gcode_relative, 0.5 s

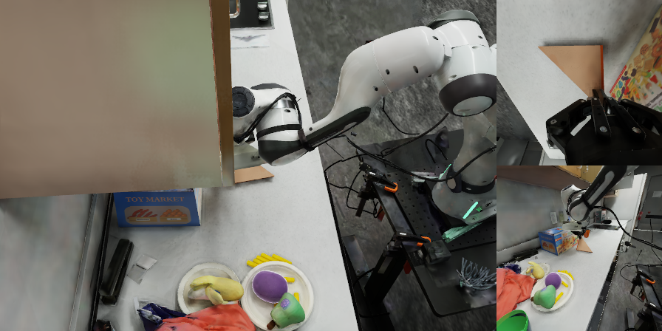R 659 -200 105, 0 -42 -91, 100 0 0, 8. Camera 793 631 1064, -14 -61 -78, -98 21 1

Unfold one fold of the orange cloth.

G91 G1 X0.8 Y36.7 Z10.2 A-19.7 B-0.2 C0.1 S0.0
